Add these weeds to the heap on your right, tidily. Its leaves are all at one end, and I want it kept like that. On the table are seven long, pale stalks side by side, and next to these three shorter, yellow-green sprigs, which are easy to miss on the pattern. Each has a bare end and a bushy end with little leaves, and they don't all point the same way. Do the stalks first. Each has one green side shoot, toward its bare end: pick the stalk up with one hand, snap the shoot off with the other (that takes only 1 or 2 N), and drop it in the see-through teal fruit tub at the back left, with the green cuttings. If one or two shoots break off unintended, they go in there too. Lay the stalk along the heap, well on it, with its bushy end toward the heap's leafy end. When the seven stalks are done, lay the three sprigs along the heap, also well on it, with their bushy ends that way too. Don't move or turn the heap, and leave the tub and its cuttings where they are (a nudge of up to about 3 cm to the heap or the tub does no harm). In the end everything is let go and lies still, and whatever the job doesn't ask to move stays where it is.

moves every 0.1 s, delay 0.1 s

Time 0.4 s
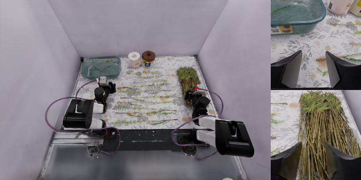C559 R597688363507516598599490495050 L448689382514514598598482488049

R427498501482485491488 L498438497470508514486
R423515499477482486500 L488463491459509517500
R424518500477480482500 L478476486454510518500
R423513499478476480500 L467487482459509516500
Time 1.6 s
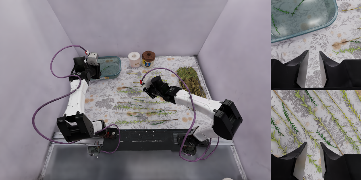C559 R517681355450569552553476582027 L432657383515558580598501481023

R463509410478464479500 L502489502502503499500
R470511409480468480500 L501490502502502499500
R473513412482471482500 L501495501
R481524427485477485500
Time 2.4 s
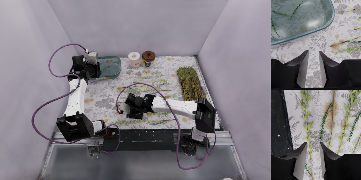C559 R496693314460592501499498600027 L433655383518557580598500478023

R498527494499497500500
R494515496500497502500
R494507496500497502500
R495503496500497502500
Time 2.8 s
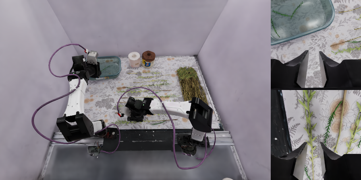C559 R497700313461592499498500600027 L433655383518557580598500478023

R496502495
R497503495
R498503494
R499503495
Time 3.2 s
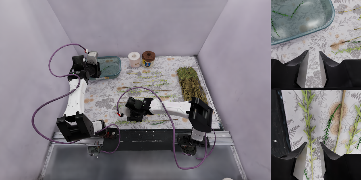C559 R496700313460592499497499600027 L433655383518557580598500478023

R500503496
R501502498
hold
hold
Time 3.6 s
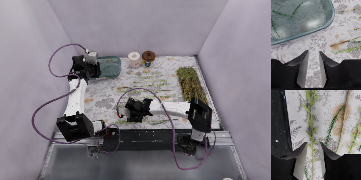C559 R496701312460592498495500600027 L433655383518557580598500478023

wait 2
R500502499
R500505498
R500508497
R500509498
R499509498
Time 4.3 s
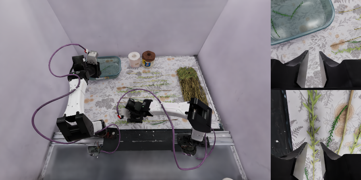C559 R496703311461592498495500600027 L433655383518557580598500478023

R499508500
R498508500
R498506501
R498506501
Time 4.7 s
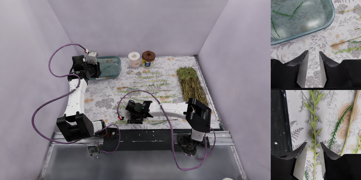C559 R496706310461592497494500600027 L433655383518557580598500478023

R498506501
R499506501
R499507501
R499507501
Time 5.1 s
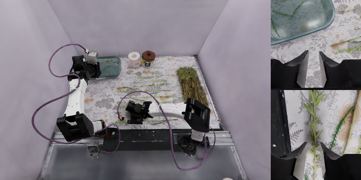C559 R496708310461592497494500600027 L433655383518557580598500478023

R499507502
R498506502
R498506502
R500508501
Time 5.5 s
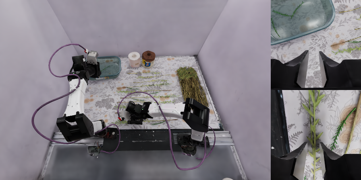C559 R496709310460592498494500600027 L433655383518557580598500478023

R500500500500500500500
R500500500
hold
hold
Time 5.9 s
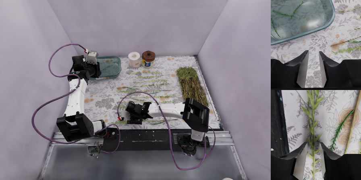C559 R495709311459591498494499600027 L433655383518557580598500478023

R501500500500500499473
R501500500500500499473
R501500500500500499483
R501500499499500499494
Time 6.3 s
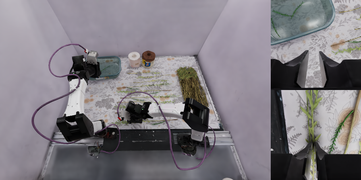C559 R495709311459591498494499600007 L433655383518557580598500478023

R501500499499500499494
R501500499499500499494
R501488499
R501476499
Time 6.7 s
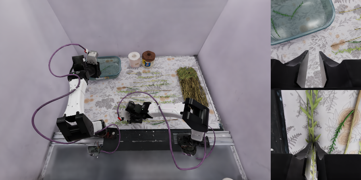C559 R495709311459591498494500600007 L433655383518557580598500478023

R500452500500504501494
R497430502501507502494
R496411512502519503494
R497399522503530503494
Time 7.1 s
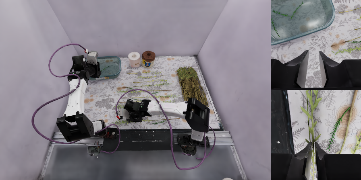C559 R494700310462592497496502600007 L433655383518557580598500478023

R500415545503542502494
R506437564501551499494
R509468580500556497494 L510501493
R509494587499559494494 L519502487
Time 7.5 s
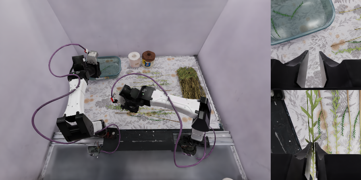C559 R488672322456589512528501596007 L433655383518557580598500478023

R515506582499558494494 L538504474
R519503579500558496494 L551505464
R535496573502558498494 L562506455
R548492570504559499494 L563508451499496499500
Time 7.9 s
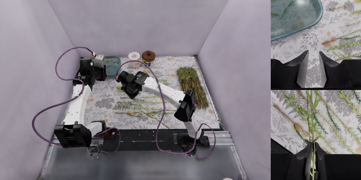C559 R490675346473592528572501569007 L446655376521556580596502473023

R568494558504559499494 L563513449497493499500
R577494550504558499494 L559517449496490499500
R585496538505556499494 L556519450495488500500
R589487530507553500494 L552519453496485501500
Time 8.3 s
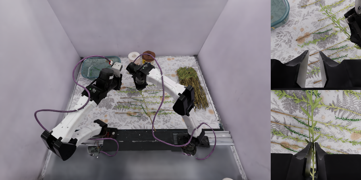C559 R507679362495594534597497523007 L474655359530554579593501464023

R582479522510545501494 L550518457497484502500
R571474520512537502494 L551514461499483502500
R555478517511527502494 L553509471502483500500
R543484515510520501494 L555508479504484499500
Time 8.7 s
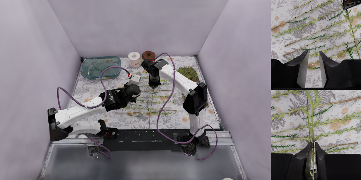C559 R531679366512594533598494481007 L497662342528559576593502464023

R527487513509513501494 L548508491504486498500
R516487511509509500494 L543507500504488498500
R510485510510506500494 L531506505504490498500
R509484509510505500494 L524503506504492498500
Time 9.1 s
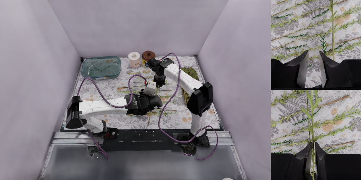C559 R538679367515594532596494471007 L515667336522559577596502471023

R509484509509504500494 L513498505504495498500
R509483509509504500494 L506495504504496499500
R508484508508503500494 L500493504504496500500
R505489505506502500494 L499493504504497500500
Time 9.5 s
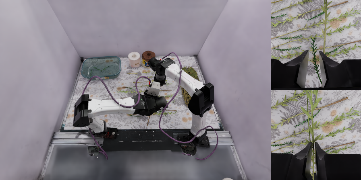C559 R538677368515592536595496469007 L520669337521559578596501474023

R503497503 L498494503503497501500
R502503502 L497496503503497501500
R501505501 L497497502503498502500
R500504500 L496499501502498502500
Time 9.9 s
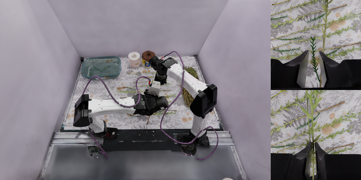C559 R539674369516590540595498468007 L520667338520557580597500475023

R500504500 L496501501
R500503500 L497501500
R500503500
R500503499
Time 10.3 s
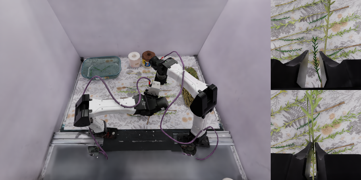C559 R540674369516590540595498467007 L520667338518556581597502477023

R499503499
R499503499
R499503499
R499503499
R499503499
R499503499
R499503499
R499502499
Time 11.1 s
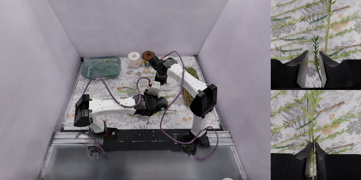C559 R540674369516590540594498467007 L519667338518556581597502477023

hold
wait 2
L503502505
L505503509500502500500
L507505513
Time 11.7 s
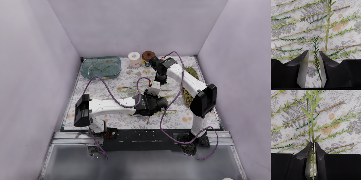C559 R540675369516590539594497467007 L520667338518556581597502477023

L508506515
L505511513
L503515508
L501522504
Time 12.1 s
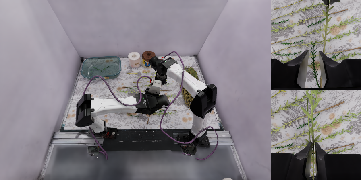C559 R540675369516591539594497467007 L522668341519555582597501476023

L499529503498502501500
L497529502498502502500
L498523503
L499515503
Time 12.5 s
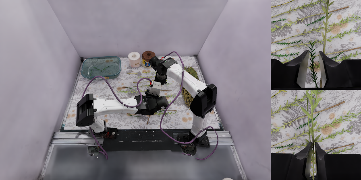C559 R540675369516591539594497467007 L522673341520555581597502475023

L499511503
L497510503
L497511503
L496511503
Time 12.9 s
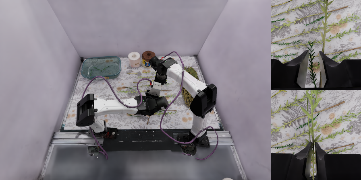C559 R540675369516591539595497467007 L523673341521555581597501475023

L496511503
L497509502
L498505501
L500502500
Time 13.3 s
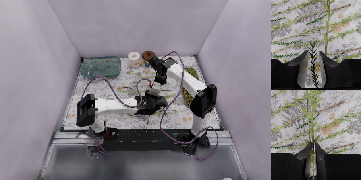C559 R540675369516591539595497468007 L522676342520556581597502474023

hold
hold
hold
L499501499500500500477
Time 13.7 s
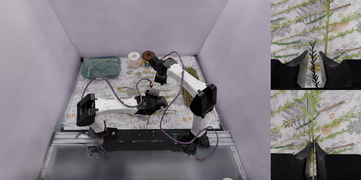C559 R540675369516591539595497468007 L522676342521556580597502474023

L499501500500500500477
L499500500500500500486
hold
hold
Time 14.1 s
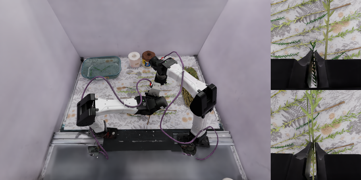C559 R540675369516591539595497468007 L522676342521556580597502474004

hold
L492499500500491500496
L484499500500483500496
L475499498500477500496
L468498497500474502496
L464496494502480503496
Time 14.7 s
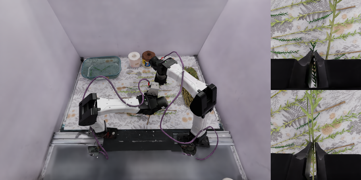C559 R539675369515591539595498467007 L520677342512557581599498486004

L463495490502487504496
R503499501 L465484490503493506496
R504499501 L466473489502498507497
R514499510 L452462494501500508496
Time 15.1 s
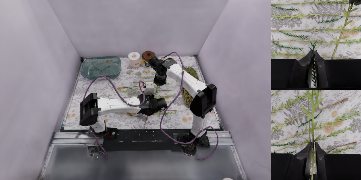C559 R538675368514592538595499467007 L515676342502557582600494501004

R523499519501499497494 L439454500500500508497
R537499530500497499494 L425461516501500505497
R544500539500495500494 L415477529500499504497
R551499548501491502494 L416496543498501506496
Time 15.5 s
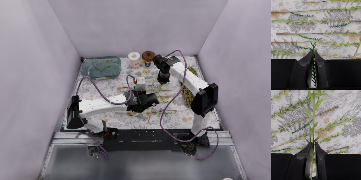C559 R547675373518591538594495467007 L497665343499557582600497503004

R553497554501487504494 L432502553498503505496
R555496553502483505494 L451502564498507503496
R557495552502481506494 L462502570498510502496
R559496544502480506494 L470501575499512500496
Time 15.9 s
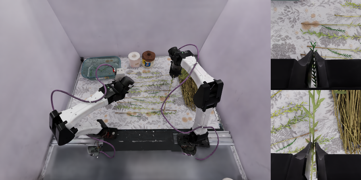C559 R570676388518591537596493471007 L469666360489560579599502513005

R561495540502479506494 L474500580500512499496
R563496529502479506494 L476499583501512499496
R565496519503479506494 L477491587504511497496
R560502509502480506494 L476483591507510496496
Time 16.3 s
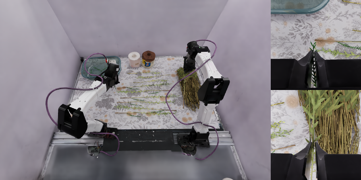C559 R595677398512592538598494483007 L454673381488567573599505512004

R556506505503481506494 L474482592508509497496
R541518506504483506494 L471484591507508497496
R530528508504485506494 L470487590506507498496
R513537510505488505494 L470497585505507498496
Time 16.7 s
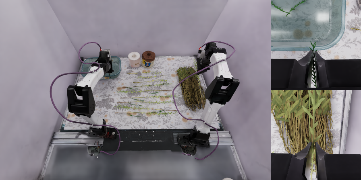C559 R618680396507593536600495493007 L442675407490568573599503511005

R502540512505490505494 L471508579505506499496
R494536515506493505494 L481527558504506499496
R493528517508495505494 L489539542504505499496
R492520518508496505494 L499538526505504499496
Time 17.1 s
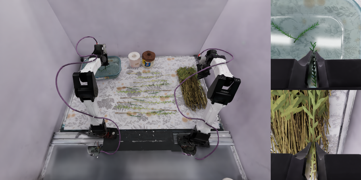C559 R622693394503594534600496500007 L431684428492569572600502509005

R492515516508497505494 L503533520507504499496
R491507516507498505494 L504526514507503499496
R491503514506498505494 L504520513507503499496
R491500512505498505494 L503508513507502499496
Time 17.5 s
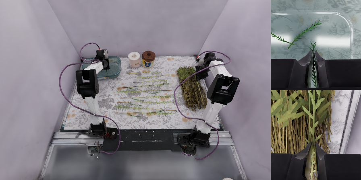C559 R622698396503593537600496501007 L431697430493569572600502508005

R491500510505498505494 L503498513507502499496
R490500510504498505494 L503493512506502499496
R490501509504498505494 L503493510505502499496
R491500508503499505494 L503495508504502499496
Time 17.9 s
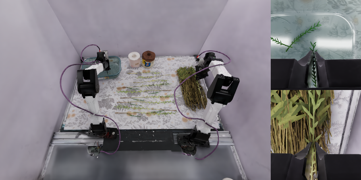C559 R621698397502592538600497502007 L431700432494568573600502507005

R494500505502499504494 L503495507504502499496
R496500503 L502496506503501500496
R498499502 L502497505
R500498501 L501499502
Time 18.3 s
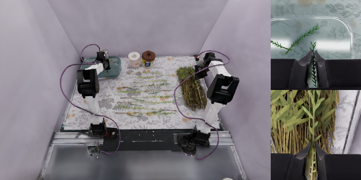C559 R620699398498592540600500503007 L431698433495565575600501506005

R501498501
R501498501
R501498501 L501498501
R501498501 L501498501
R501498501 L501498501
R501498501 L501498501
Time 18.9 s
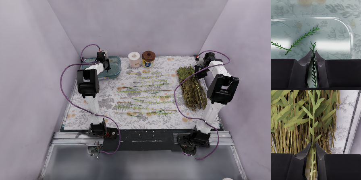C559 R619699398498592540600501503007 L431699433495565576600501506005

L501498501
L501498501
L500498501
R501501498
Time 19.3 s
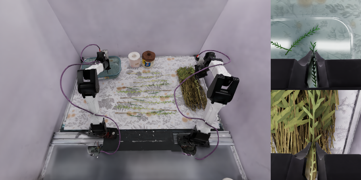C559 R620698399498591541600501503007 L431699433495565576600501506005

R500501498
hold
hold
hold
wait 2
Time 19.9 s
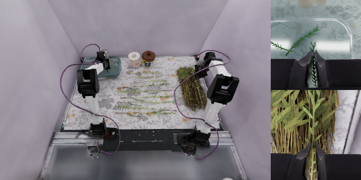C559 R620698399498591541600501503007 L431698434495565576600501506005

hold
R500501499500500500520 L500501499500500500522
R500501498500500500520 L500501499500500500522
R500501498500500500518 L500501499500500500519
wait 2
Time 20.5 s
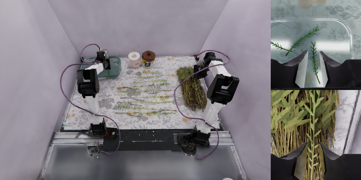C559 R620698399498591540600501503025 L431698434495565576600501506025

hold
R500498501
R500487500 L500489499
R500477498 L500477499
